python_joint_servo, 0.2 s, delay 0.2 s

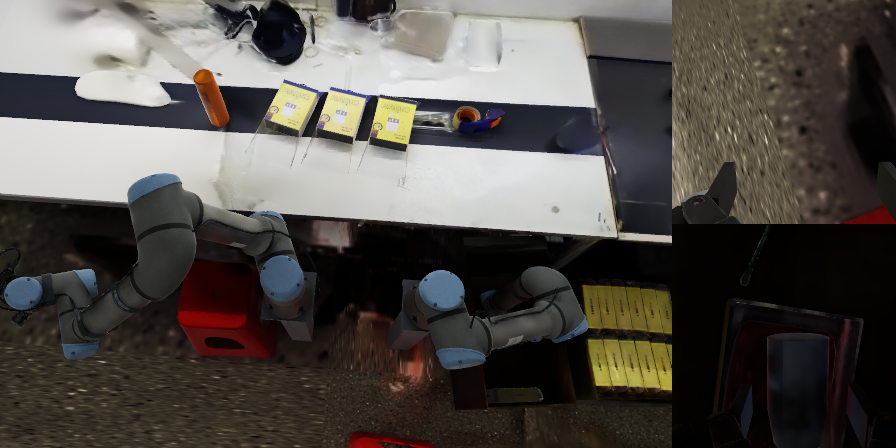R joints -161 -202 -75 1 108 -180, 89 -633 -645, 25 20 -95, 92 26 30, 62. L joints 24 -118 -100 -28 74 39, -99 943 111, 9 46 -88, 95 -31 -7, 88. Camera -328 45 1475, 37 3 -93, 8 -100 0
right.servo_j([-2.806, -3.530, -1.304, 0.016, 1.880, -3.134])
right.gripper.move(0.062)
left.servo_j([0.419, -2.052, -1.749, -0.497, 1.298, 0.684])
left.gripper.move(0.088)

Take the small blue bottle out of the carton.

right.servo_j([-2.806, -3.558, -1.255, -0.012, 1.891, -3.134])
